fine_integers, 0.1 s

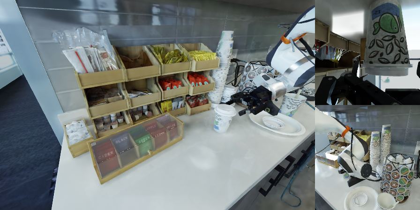R 496 -130 113, 53 73 -43, -81 59 0, 88. Camera 378 476 418, 63 -62 -47, -71 -71 -2
49597,-12995,11313,-9312,18399,5960,8820

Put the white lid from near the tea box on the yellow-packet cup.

47175,-15888,12656,-9478,18367,6055,8820
